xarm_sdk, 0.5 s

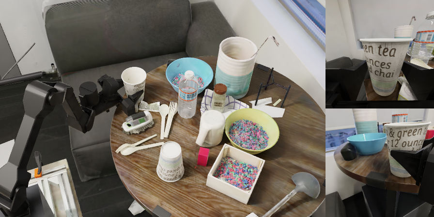R 473 281 63, 97 24 1, 24 -97 -1, 71. Camera 202 -591 989, 26 60 -76, 92 -40 0
arm.set_servo_cartesian([473.1, 281.2, 63.2, -44.1, -89.5, -121.8])
arm.set_gripper_position(706)

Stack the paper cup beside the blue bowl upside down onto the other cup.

arm.set_servo_cartesian([473.0, 275.7, 135.6, -71.3, -88.0, -94.7])
arm.set_gripper_position(682)
